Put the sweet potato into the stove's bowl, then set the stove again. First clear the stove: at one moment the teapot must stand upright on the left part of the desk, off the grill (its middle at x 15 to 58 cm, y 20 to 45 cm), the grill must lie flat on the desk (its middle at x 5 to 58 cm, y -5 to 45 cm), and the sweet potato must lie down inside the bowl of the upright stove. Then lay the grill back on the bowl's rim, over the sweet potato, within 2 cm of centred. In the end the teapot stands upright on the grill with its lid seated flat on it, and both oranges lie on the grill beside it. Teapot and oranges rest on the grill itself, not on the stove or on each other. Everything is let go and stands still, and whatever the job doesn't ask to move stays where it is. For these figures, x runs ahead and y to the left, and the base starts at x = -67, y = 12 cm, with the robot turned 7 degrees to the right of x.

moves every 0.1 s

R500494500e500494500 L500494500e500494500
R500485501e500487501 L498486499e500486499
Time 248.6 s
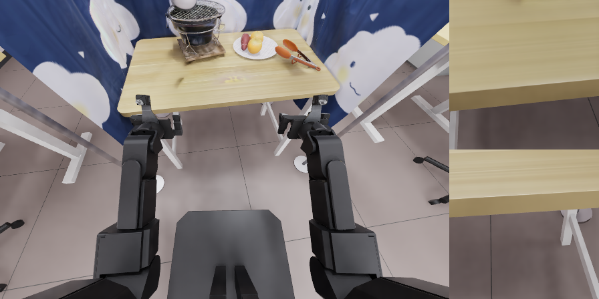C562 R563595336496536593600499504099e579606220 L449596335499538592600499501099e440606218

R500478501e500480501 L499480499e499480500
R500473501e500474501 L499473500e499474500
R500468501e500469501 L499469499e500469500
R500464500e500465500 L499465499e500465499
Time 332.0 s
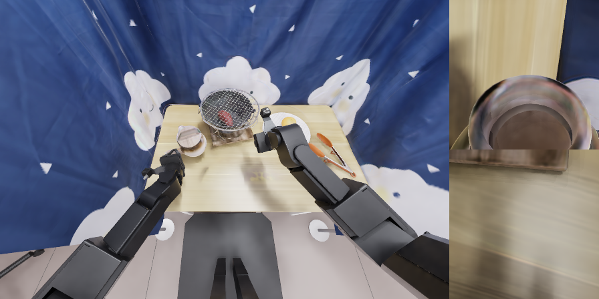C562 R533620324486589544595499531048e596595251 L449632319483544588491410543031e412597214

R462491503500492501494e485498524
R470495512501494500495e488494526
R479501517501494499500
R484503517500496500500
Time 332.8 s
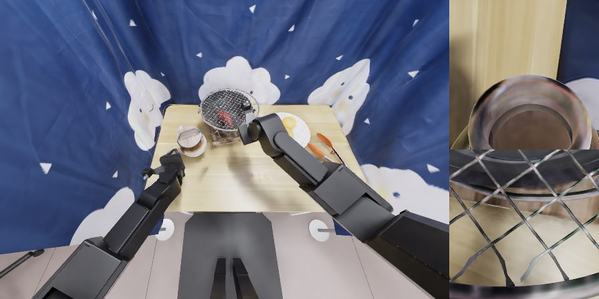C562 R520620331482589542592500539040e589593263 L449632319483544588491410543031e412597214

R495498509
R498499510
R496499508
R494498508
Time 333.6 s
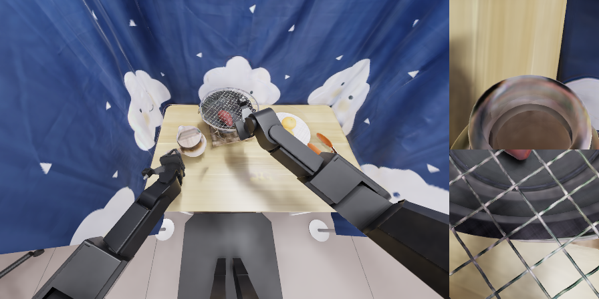C562 R518619336481589543592500540040e588590270 L449632319483544588491410543031e412597214

hold
hold
hold
R500498502
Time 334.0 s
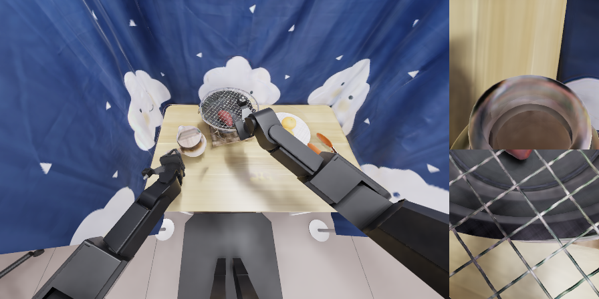C562 R518620336482589543591500540040e588590270 L449632319483544588491410543031e412597214

R500499501
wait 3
R499499503
R498499506
R497499504
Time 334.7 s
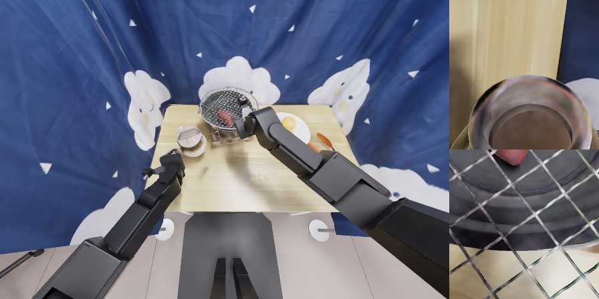C562 R518620338482589543592499540040e588589271 L449632319483544588491410543031e412597214

R496499504
R494499505e498493509
R493498504e499493510
R496497502
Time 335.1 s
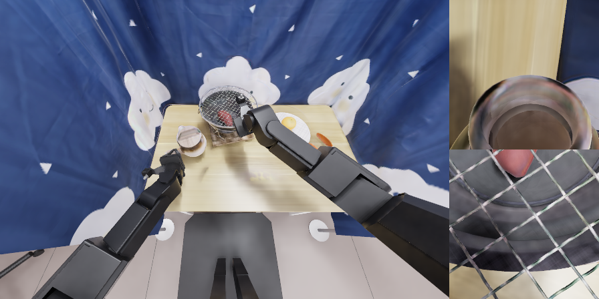C562 R517620339482589543592499540040e587588273 L449632319483544588491410543031e412597214

hold
hold
hold
R505499485500502501505 L500484500
R511499472500504501505 L500469500500501500490
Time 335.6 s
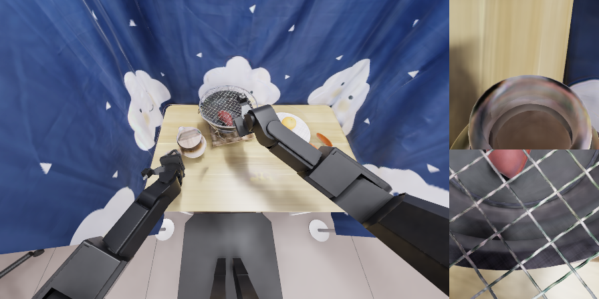C562 R518619338483588544593500537043e589588272 L449632318483547587492412546031e412597214

R520499470501504500513 L503453503503502498490e503500493
R526502475500505501511 L501447505504503499490e508502492
R528499484501505501506 L502450503504500497490
R532498493502506501511e524494484 L507454501503502497490
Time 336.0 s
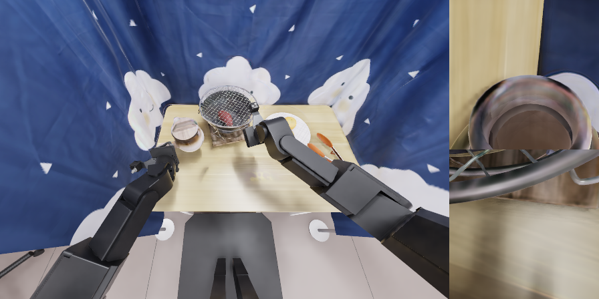C562 R527621330485589544595500532054e595589265 L447618319484546587494411546031e412597212

R535498499502507501510e524491487 L507456502503503498490
R538500501501507500506 L504451506505502499490e517508504
R523500499501504501500 L501460509506501500490e523511502
R522500499500504501510 L506460514506499496490
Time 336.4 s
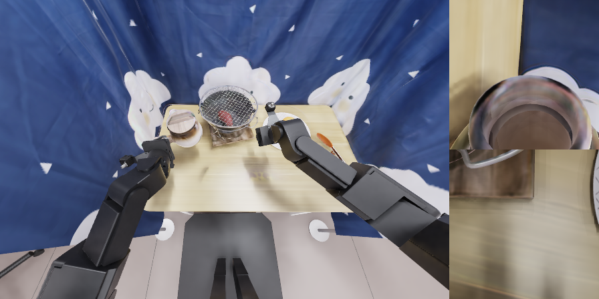C562 R540621331489587547597499523066e605586260 L448607318486547587494412547031e417599212

R528500500500506501510 L511463515503503498490
R540500502502508500506 L510454520506503498490e522510530
R526501499501505500500 L505462516506501499490e526511519
R524502499500504500510 L512471519505501497490
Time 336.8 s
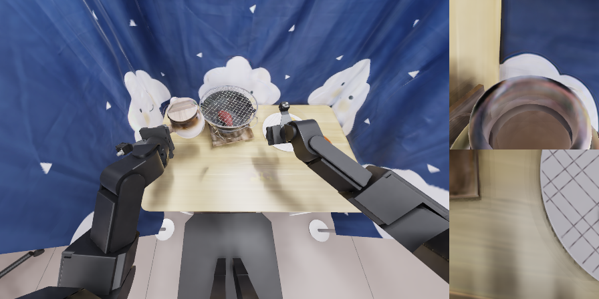C562 R552622333493587550599499516076e610584256 L450597323489547588495412546031e424603220

R528502501500506501510 L516479523502504499490
R541503501500508500505 L517476531504503498490e523505539
R529503500500505499500 L514482522503502498490e526506526
R528504500500505499510 L517492521501502497490
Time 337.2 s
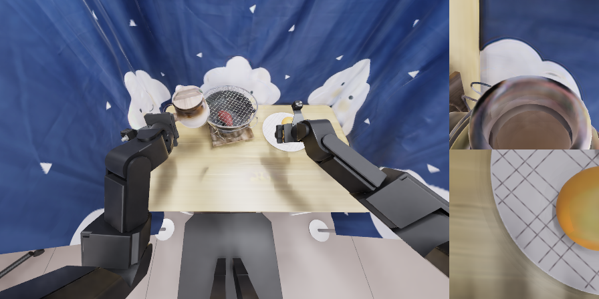C562 R562622334496586551600500508085e615582252 L455592331492545589496411545031e431605231

R531504501500506500510 L516495528501503499490
R539505500499508499505 L516492534501503500490e517499534
R533504500500506499500 L522491535501504499490e520498535
R522503499500504500500 L527494535501504497490
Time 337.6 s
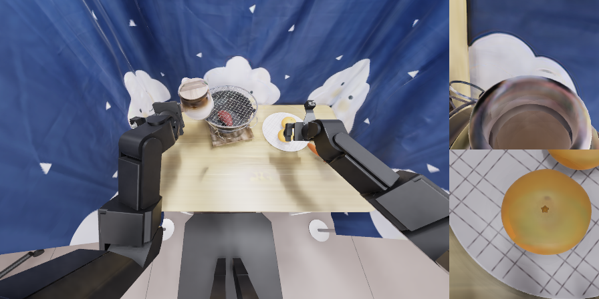C562 R573623336499585552600500501092e618580249 L459592342493545589497411545031e436605241

R515504497 L522495531501505499490
R510502498 L520495532501504500490
R506502497 L521494534501504500490
R503501497 L522493532501504499490
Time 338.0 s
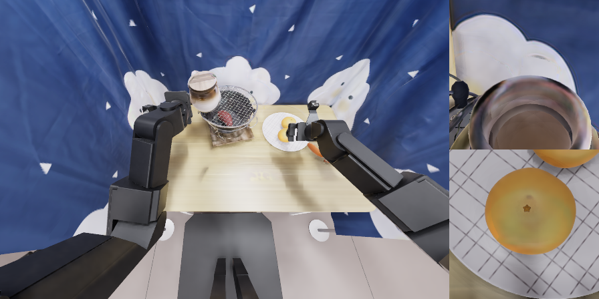C562 R576623336500585552600500500092e619579248 L464592354497545589499411545031e437602251

R502501497 L522492533501504499490e514490531
R502501497 L523494534500504500490e514489532
R502501497 L523493531500503499490
R502501498 L522494530502504499490
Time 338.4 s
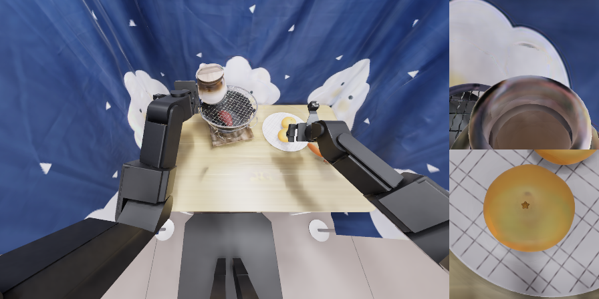C562 R576624335500586552600500499092e619579248 L470593365500545589500411545031e441599261

L520498528502504499490
L518502525500503501490
L515498519
L512498511
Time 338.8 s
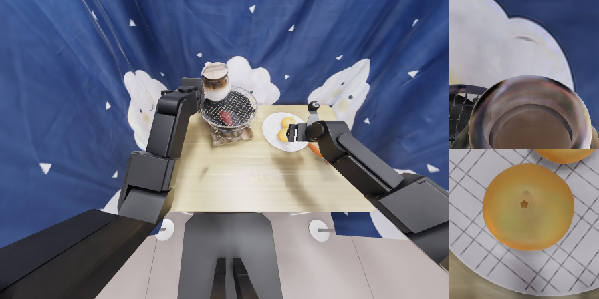C562 R576624335500586552600500499092e619579247 L473596372502545589501411545031e441597266

L509500506
L508503504
L507504502
L506505500
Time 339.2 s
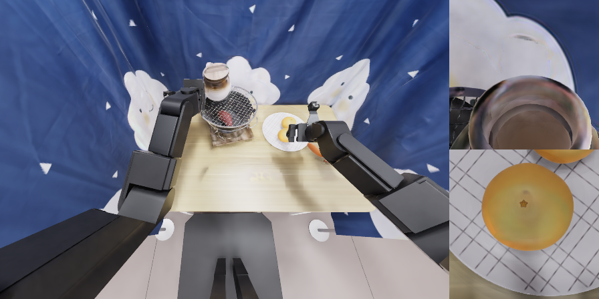C562 R576624335500586552600500499092e619579247 L474598374502544590501410544031e442597266

L506506500
L505506500e495498501
L505506500e495498501
L504503500
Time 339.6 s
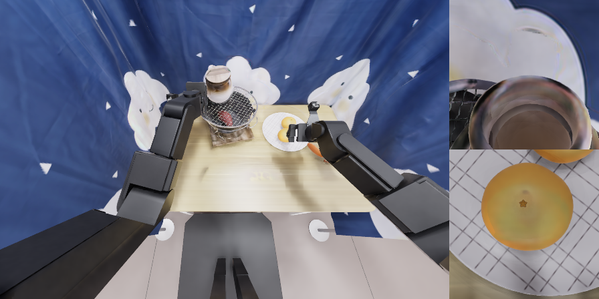C562 R576624335500586552600500499092e619579247 L476601374503544590501410544031e441597265

hold
hold
L501498500500501500532
L501498500500501500532
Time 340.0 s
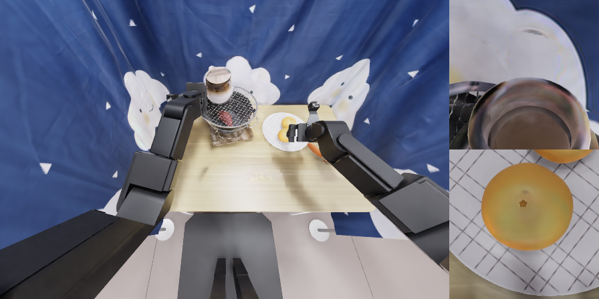C562 R576624335500586552600500499092e619579247 L476601374503544590501410544035e441597265

L501498500500501501528
L501500500499501501508
hold
hold
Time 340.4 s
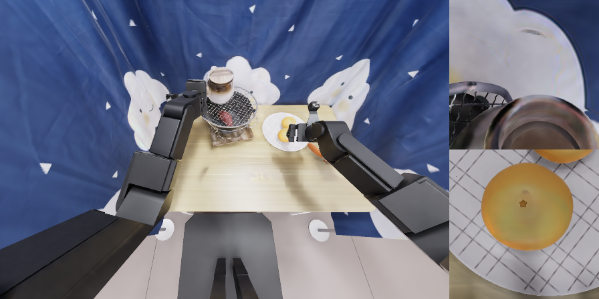C562 R576624335500586552600500499092e619579247 L476600374503543590501410543062e441597265

hold
hold
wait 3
L499493486
L498487473
